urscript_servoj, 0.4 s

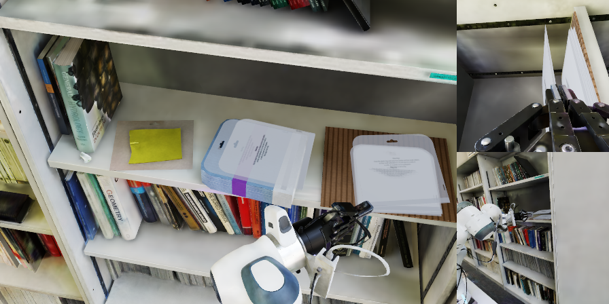R joints 94 -54 -79 -128 -146 82 18, 651 -212 497, 54 -84 6, 7 -3 -100, 2. Camera -5 -4 1354, 68 7 -73, 9 -100 -1
servoj([1.6425, -0.9477, -1.3790, -2.2351, -2.5507, 1.4269, 0.3104])
rq_move(250)

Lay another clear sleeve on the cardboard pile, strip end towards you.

servoj([1.6454, -0.9579, -1.3789, -2.2345, -2.5507, 1.4271, 0.3077])
rq_move(255)
